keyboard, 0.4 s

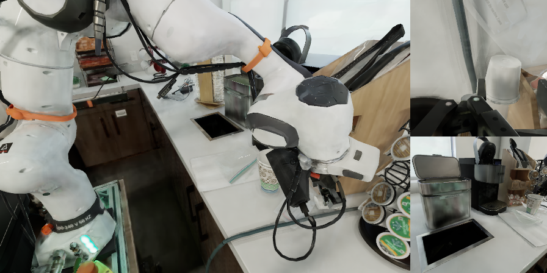R 272 417 380, 32 91 25, -10 -24 97, 52. Camera 487, -4 50 87, 100 9 0

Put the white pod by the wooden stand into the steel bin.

> d7 f19 w5
